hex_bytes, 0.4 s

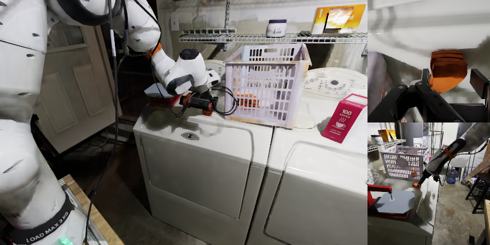R 100 416 808, 25 86 45, -87 0 49, 59. Camera 449, -2 52 85, 100 4 0

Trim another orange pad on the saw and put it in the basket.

800800800800800800538
